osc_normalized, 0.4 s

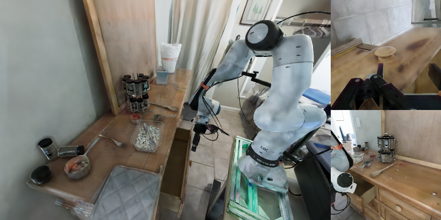R 310 20 178, -8 75 -65, -1 65 76, 69. Camera 238 599 817, 37 -75 -55, -88 -47 6

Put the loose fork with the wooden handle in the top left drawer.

[0.163, -0.058, 0.358, -0.251, 0.332, 0.117, -0.55]
